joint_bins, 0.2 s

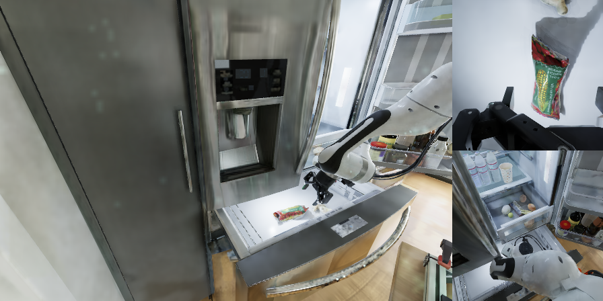R joints -62 24 38 -140 26 175 -115, 505 -205 176, 35 13 -93, -83 50 -24, 88. Camera 278 554 768, 65 -62 -43, -70 -72 -2

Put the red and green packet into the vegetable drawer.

132 138 123 132 123 128 127 253
